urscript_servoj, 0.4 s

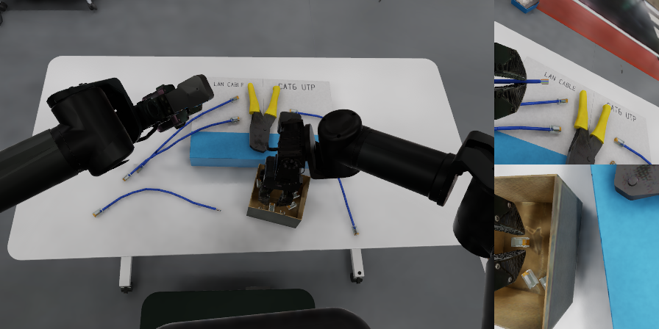R joints -72 -32 97 -80 -162 30 -70, 389 -104 24, -17 3 -99, -16 -99 0, 20. L joints -66 43 -76 -103 36 48 -2, 610 84 158, 65 -36 -67, -75 -43 -50, 4. Camera 131 20 862, 40 -7 -92, -2 -100 6
servoj([-1.2597, -0.5624, 1.6990, -1.3935, -2.8239, 0.5208, -1.2143]) # right
rq_move(201) # right
servoj([-1.1554, 0.7524, -1.3309, -1.7988, 0.6315, 0.8331, -0.0360]) # left
rq_move(243) # left

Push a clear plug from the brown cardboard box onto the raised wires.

servoj([-1.2278, -0.5596, 1.6736, -1.3780, -2.7975, 0.5298, -1.2149]) # right
rq_move(255) # right
rq_move(255) # left
